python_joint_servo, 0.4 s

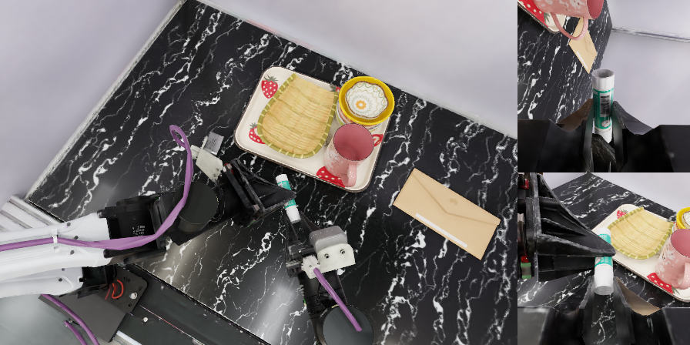R joints 52 71 32 33 8 1, 265 -4 216, 72 68 -9, 69 -73 0, 19. L joints -45 70 38 10 -14 -93, 293 31 211, 82 -45 -35, 28 -21 94, 18. Camera 148 1 766, 28 15 -95, 47 -88 0
right.servo_j([0.900, 1.238, 0.560, 0.579, 0.148, 0.022])
right.gripper.move(0.019)
left.servo_j([-0.780, 1.221, 0.663, 0.180, -0.252, -1.629])
left.gripper.move(0.018)

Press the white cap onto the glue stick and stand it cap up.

right.servo_j([0.890, 1.323, 0.615, 0.639, 0.138, 0.023])
right.gripper.move(0.000)
left.servo_j([-0.806, 1.215, 0.664, 0.179, -0.133, -1.622])
left.gripper.move(0.000)
